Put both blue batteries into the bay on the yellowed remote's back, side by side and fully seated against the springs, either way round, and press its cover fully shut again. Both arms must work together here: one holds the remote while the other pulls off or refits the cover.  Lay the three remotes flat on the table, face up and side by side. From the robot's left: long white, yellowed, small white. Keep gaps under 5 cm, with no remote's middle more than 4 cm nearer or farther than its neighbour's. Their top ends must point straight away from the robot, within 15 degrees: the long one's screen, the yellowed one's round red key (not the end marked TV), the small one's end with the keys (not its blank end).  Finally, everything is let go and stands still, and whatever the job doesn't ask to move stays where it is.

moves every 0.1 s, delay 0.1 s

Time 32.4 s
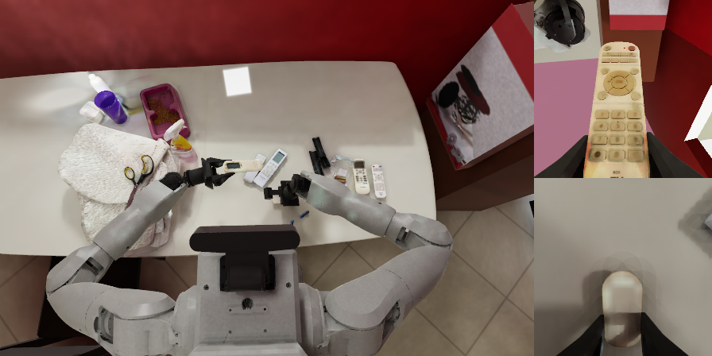C572 R521823333472596496489501599028e624742278 L476762347595477520480499598044e364752248

R500504502
R501503502
R500502502501500500514
R500502502501500500514
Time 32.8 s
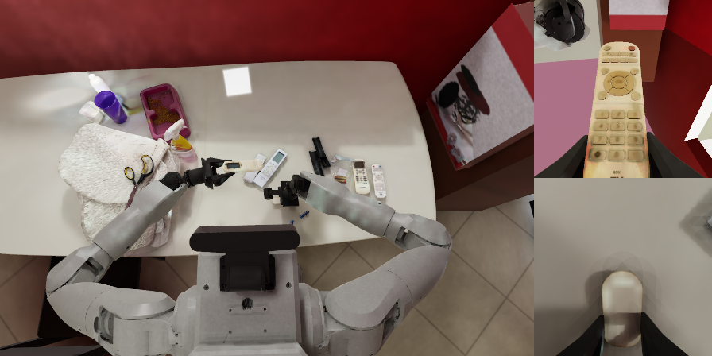C572 R521824333472596496490501599028e624743278 L476762347595477520480499598044e364752248

R501501502501500500513
R501501502
hold
hold
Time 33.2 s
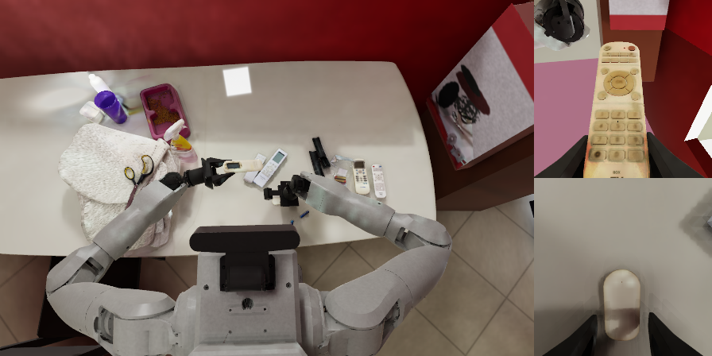C572 R521824333472596497489500599040e624742278 L476762347595477520480499598044e364752248

hold
R500487500
R500475500
R499479500
R501488505
R502497503
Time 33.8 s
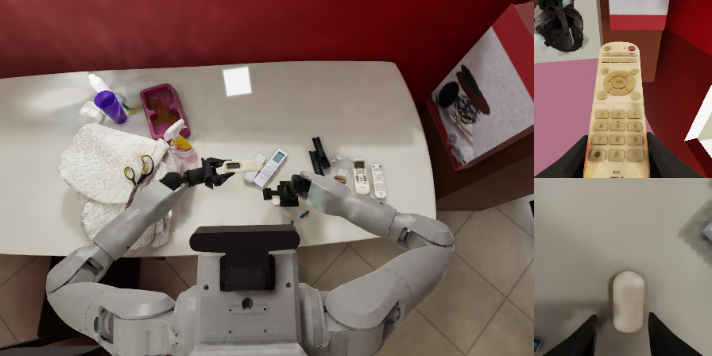C572 R520819332471596497488500599040e625741278 L476762347595477520480499598044e364752248

hold
hold
hold
hold
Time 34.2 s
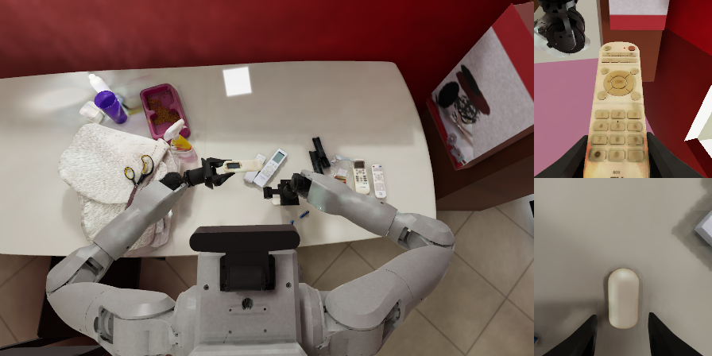C572 R520818333471596497489500599040e627740278 L476762347595477520480499598044e364752248

hold
R510495495498494504496
R521491490496488508500
R531490489496486510491
R534492490497487510494
R531498489497487510494
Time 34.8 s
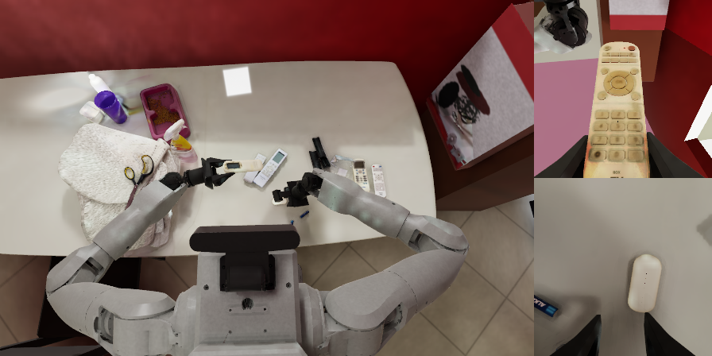C572 R527815328461591486472503596032e632735275 L476762347595477520480499598044e364752248

R530502489497487510500
R527506490496487509500
R522509490496489507500
R518510492498492506500
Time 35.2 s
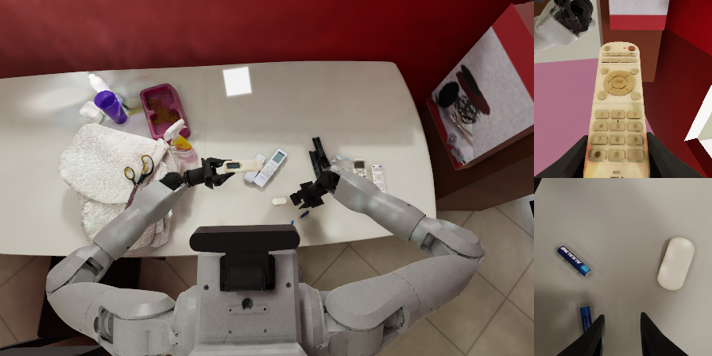C572 R540815326453584473453502588028e637729270 L476762347595477520480499598044e364752248

R509506494499496504500
R507506493498496503500
R507506494498495503500
R508506495498496503500
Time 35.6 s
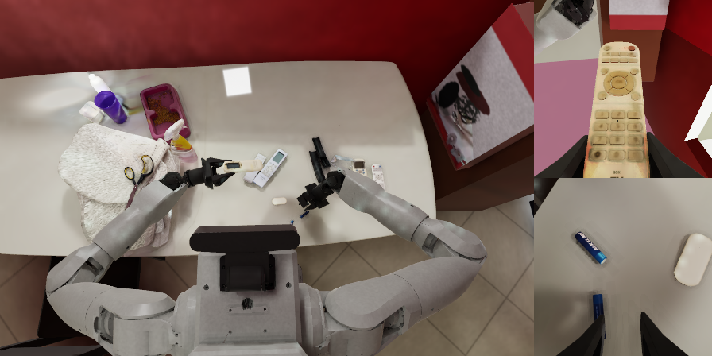C572 R542817324450581468447500585028e638729269 L476762347595477520480499598044e364752248

R507506494498496503500
R506505494498496503500
R507506495499497502500
R506505495499497502500
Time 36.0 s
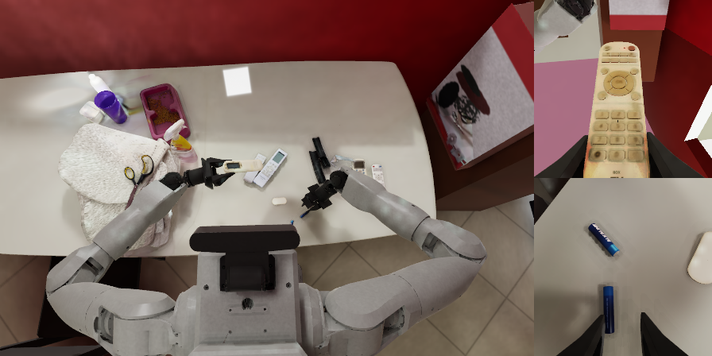C572 R545818323449578464443500582028e638729269 L476762347595477520480499598044e364752248

R505504495499497502500
R503503497
R501502498
R500502498
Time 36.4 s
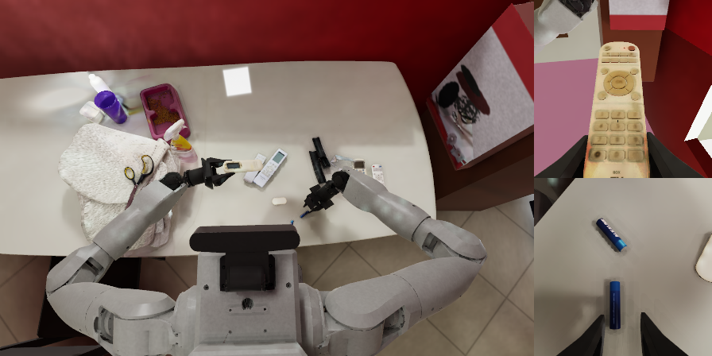C572 R546819322449577463441500581028e638729269 L476762347595477520480499598044e364752248

R500502498
R500501498
hold
hold
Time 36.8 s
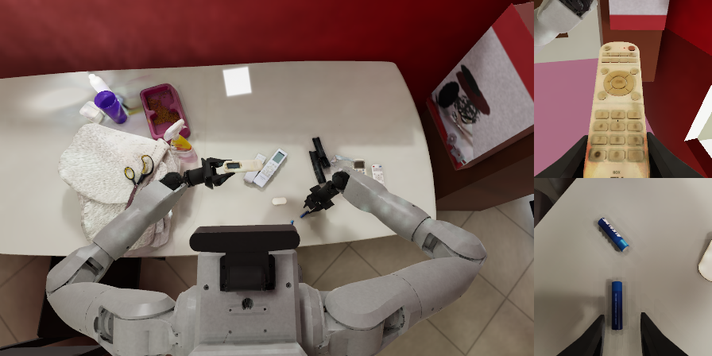C572 R546820322449577462441500580028e638729269 L476762347595477520480499598044e364752248

hold
R500508497500498500500
R501515494500496500500
R501515495
R498511497
R498506500
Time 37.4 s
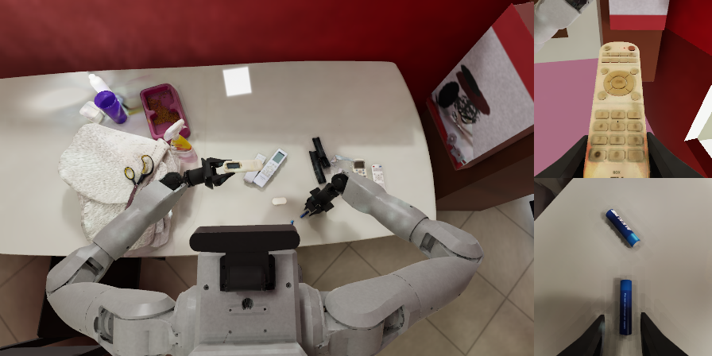C572 R547824320450577460438500579028e637731269 L476762347595477520480499598044e364752248

R500505502
R500504501
R500504501
R500503502501501500472
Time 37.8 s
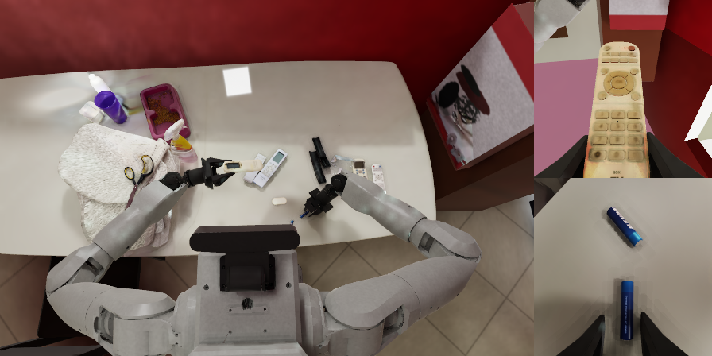C572 R547825319450576459438501578028e636732269 L476762347595477520480499598044e364752248

R500503502501501500472
R499503502501501500486
R500503501500500499492
R500503501500500499492
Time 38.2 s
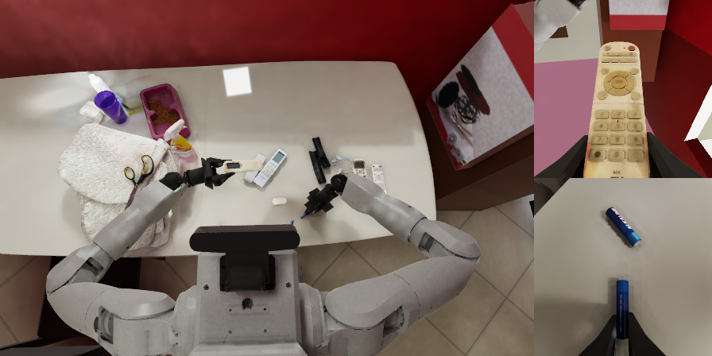C572 R547825320449576460438500578009e636732269 L476762347595477520480499598044e364752248

R500503501500501499492
R501491501
R501480501
R489462507501503500492
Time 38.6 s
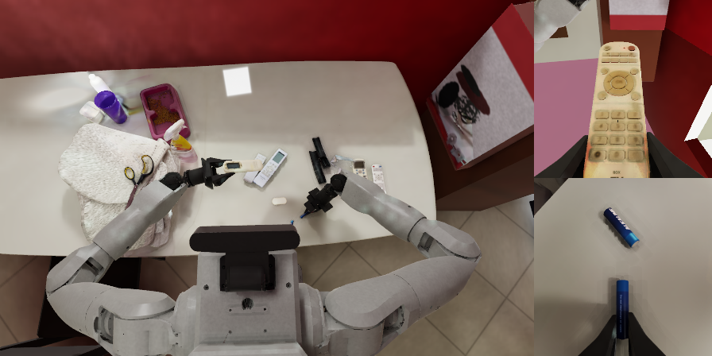C572 R546824319450576459438501579009e637731269 L476762347595477520480499598044e364752248

R478450513501506501492
R469443520502507502492
R469445519501506502492
R469448516501506501492e498499507
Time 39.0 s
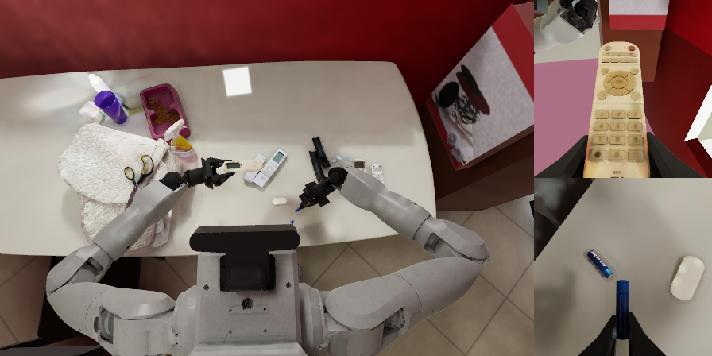C572 R537804324445576465447500584009e638727270 L476762347595477520480499598044e364752248

R470448515501507501492e497501508
R467448514500507502492
R468452510499506501492
R466453514500506501492
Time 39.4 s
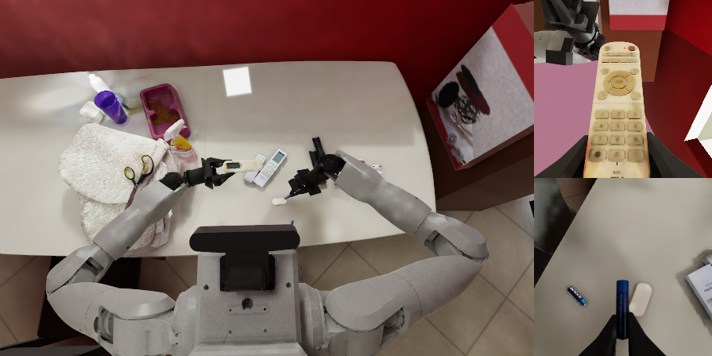C572 R526786329442576470456502590009e636727275 L476762347595477520480499598044e364752248

R463451518502506502492
R460454521502506502492
R457459519501506502492
R459467518501505502492e476515526
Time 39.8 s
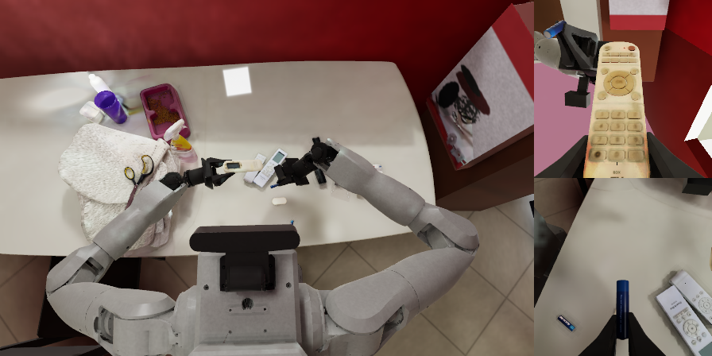C572 R513771336439575476464501593009e632728281 L476762347595477520480499598044e364752248

R463474515501504502492e476515524
R466479513500504501492
R478489506
R478489510500502501492
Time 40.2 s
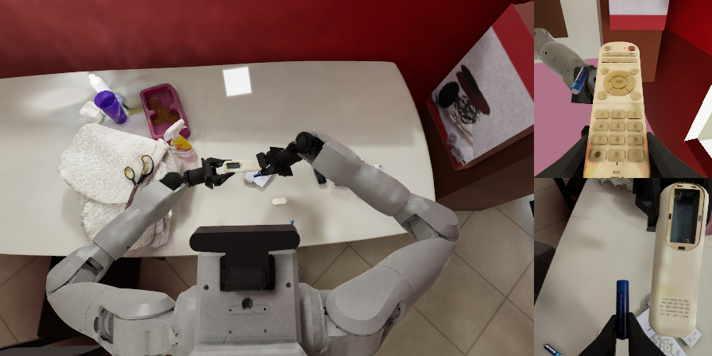C572 R498761340436574479470500595009e622733291 L476762347595477520480499598044e364752248

R477486513501504501492
R478486514501504500492
R479486509501502501492
R483487508
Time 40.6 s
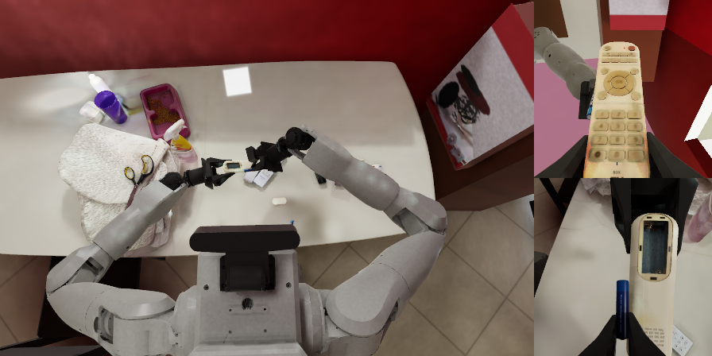C572 R491758344435574482474500597009e617735295 L476762347595477520480499598044e364752248

R491493505
R492497504500501500492
R492499504
R492499505500502500492
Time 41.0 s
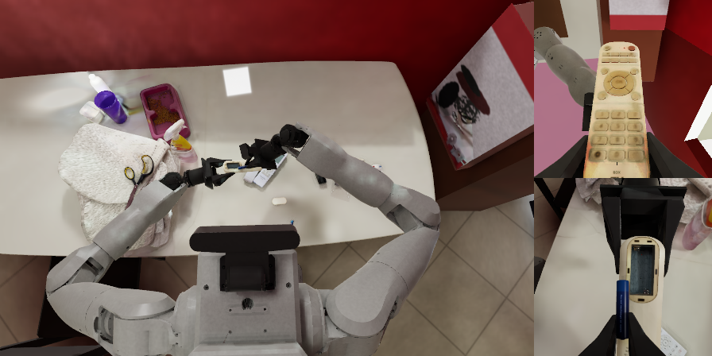C572 R487757346434573483475500597009e613736298 L476762347595477520480499598044e364752248

R491498503
R492499503
R493500503
R493500504500502500492
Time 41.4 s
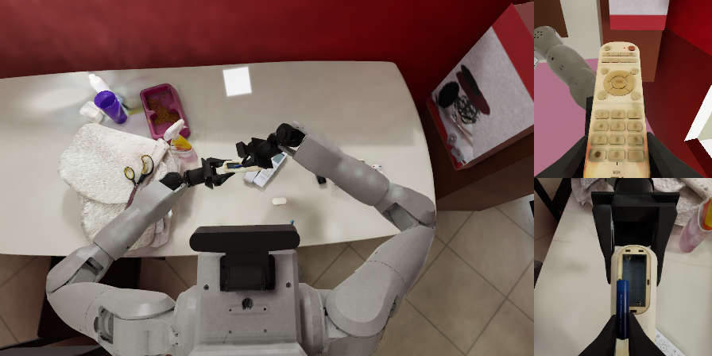C572 R484757347434573484477500597009e611737300 L476762347595477520480499598044e364752248

R496498503
R498498501e501495503
Re503494502
R501498501
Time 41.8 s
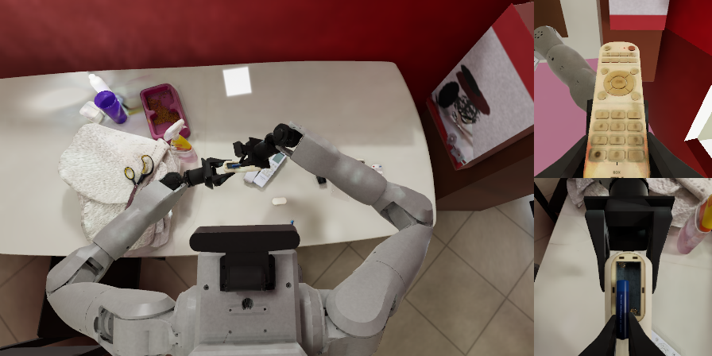C572 R482758347434573485478500598009e610737300 L476762347595477520480499598044e364752248

R502497502
R501497502
R501497501
R500498501
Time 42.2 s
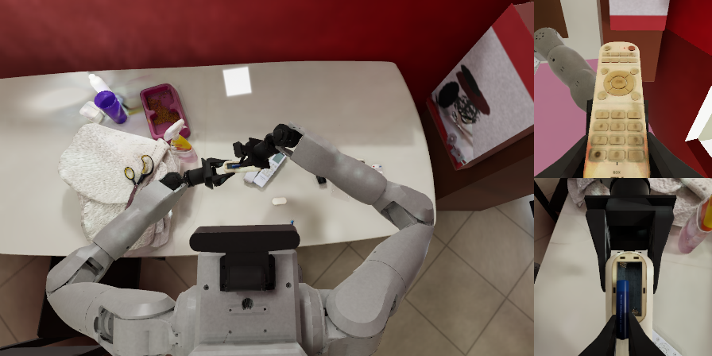C572 R482758347434573485478500598009e610737301 L476762347595477520480499598044e364752248

hold
hold
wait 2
R498503499500501501492
R496506498500502501492
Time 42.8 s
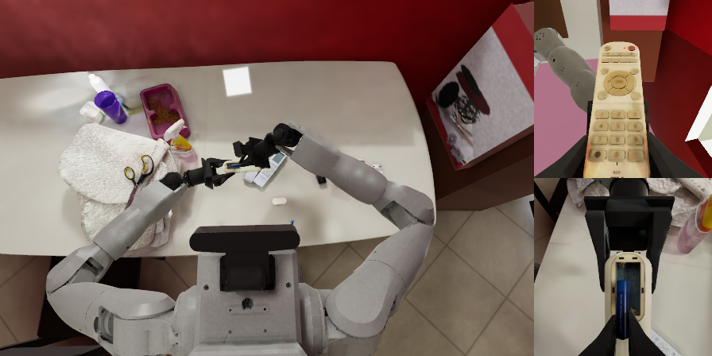C572 R482757347433573486478500598009e610737301 L476762347595477520480499598044e364752248

R495508497500503500492
R495509495
R495508495
R493506496
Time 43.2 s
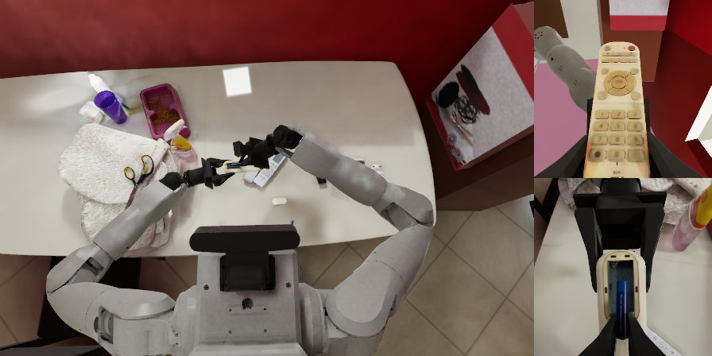C572 R482759348433573488482499598009e610738300 L476762347595477520480499598044e364752248

R493506496e498498503
R496505497e500497503
R498503498
L501498500
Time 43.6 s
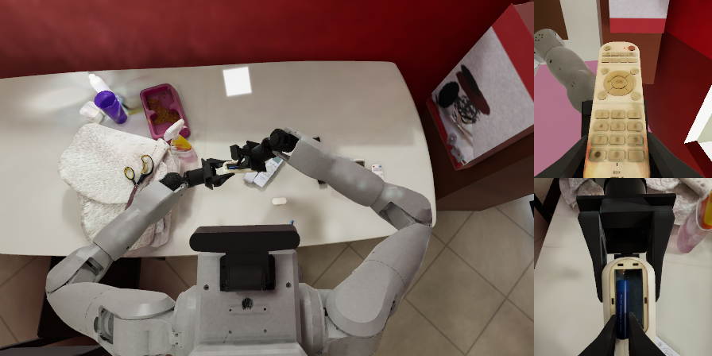C572 R479761346433573487482500598009e609738300 L475763346596478520480500598044e364752248

hold
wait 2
R500500500500500500514
R500500500500500500510
R500500500500500500508
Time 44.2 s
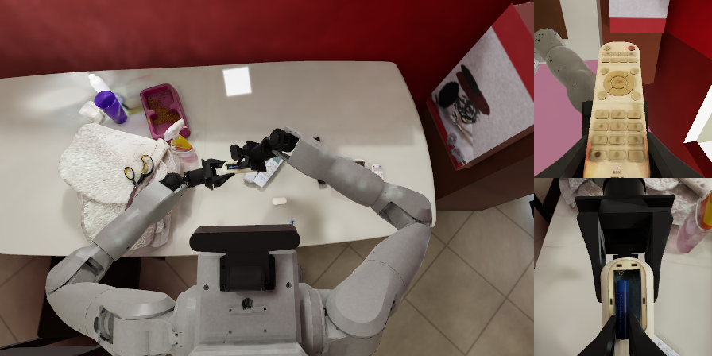C572 R479761346433573487482500598014e609738301 L475763346596478520480500598044e364752248

hold
hold
hold
R504493501499500501500
R507487501
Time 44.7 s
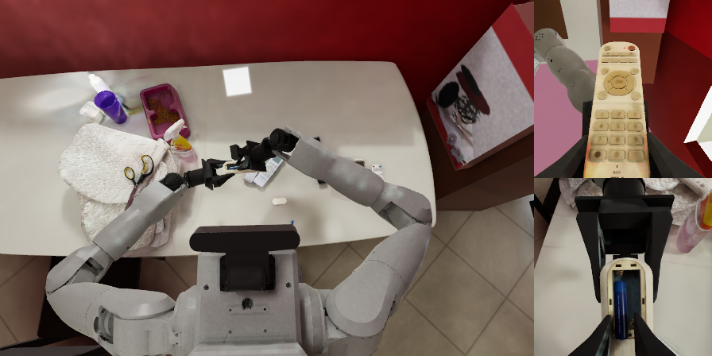C572 R479761346433573487481500598018e609738301 L475763346596478520480500598044e364752248

R506489501494498505500
R505495501489497508500
R504502502486497509500
R504507501486497509500
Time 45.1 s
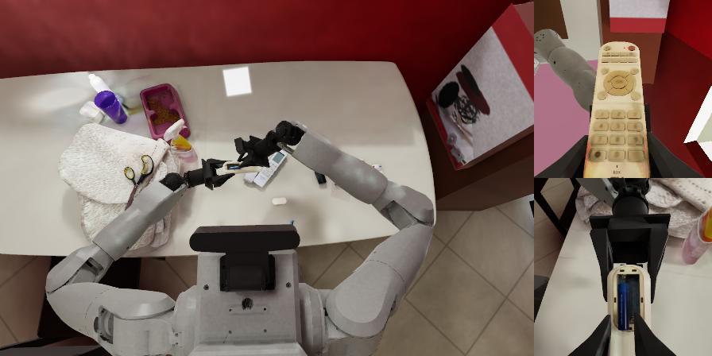C572 R482755348427564477478510597018e610738300 L475763346596478520480500598044e364752248

R503506499485497510500
R502505499485497510500
R502504500486497510500
R502503501486497510500
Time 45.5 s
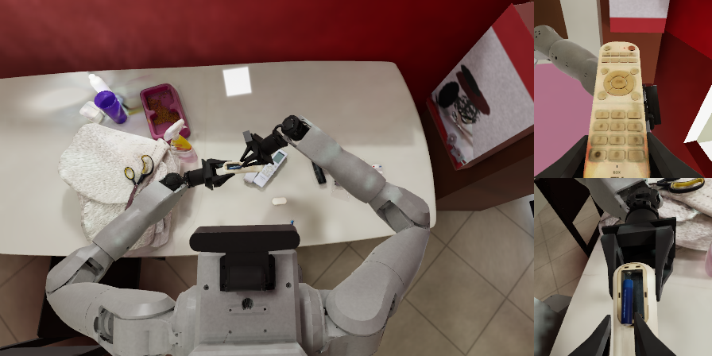C572 R483756347422549463471524593018e608741299 L475763346596478520480500598044e364752248

R501504500491498506500
R500505499497500502500
R499502498
R499501497
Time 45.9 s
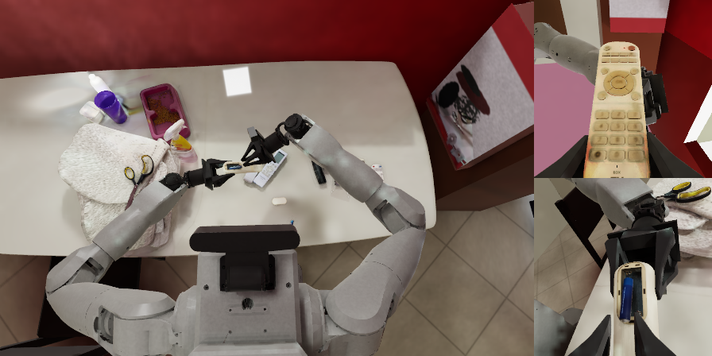C572 R484757348419540456468532589018e607743298 L475763346596478520480500598044e364752248

R499501498
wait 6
R501505498500500501490
R501510497500500502490
R499512496
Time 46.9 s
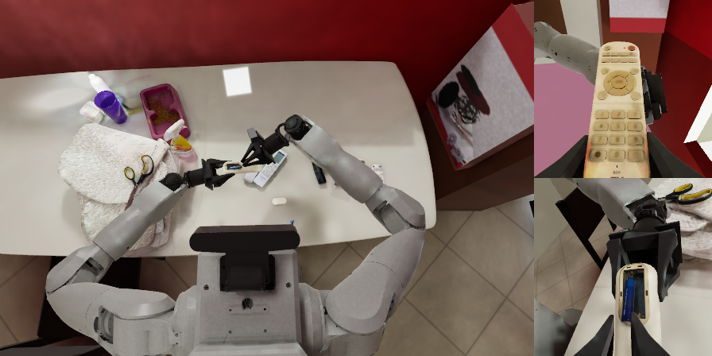C572 R483758347419539456467531589009e607744297 L475763346596478520480500598044e364752248

R498510497
R496507498
R495507498
R493505498
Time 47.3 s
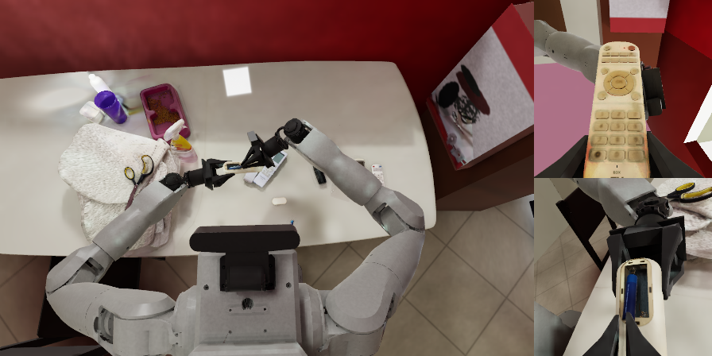C572 R483760346418538456467531589006e606745296 L475763346596478520480500598044e364752248

R492504497
R491502497
R490501497
R490500497
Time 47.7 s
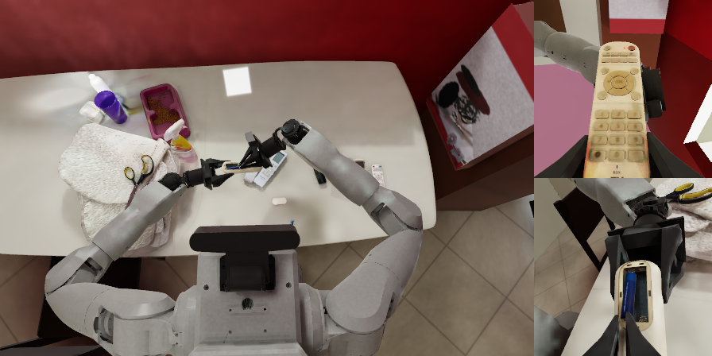C572 R481761346418538457467530590006e605746296 L475763347596479520479500598044e364752247

R489499497 L501499499
R488498496
R487497495
R489501495
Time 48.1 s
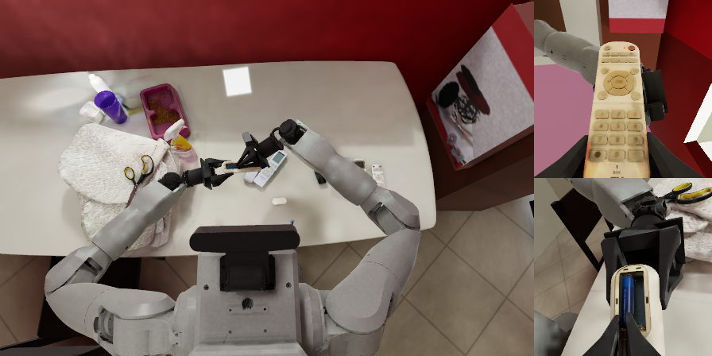C572 R478761346418538457468531589006e604747297 L474763347596479520479500598044e364752247

R493505497
R495508499
R495510499
R496508499
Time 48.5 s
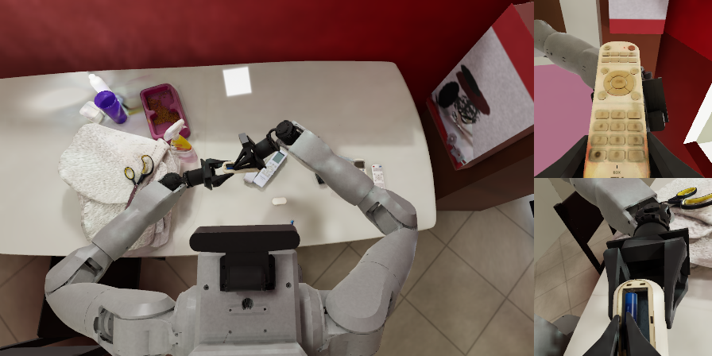C572 R476760344418537456466531589006e602748298 L475764347596479520479500598044e364752247

R497508499
R501500502 L501498499
R505493504 L501498499
R515491507500501499510
R523492509500501500510e511495496
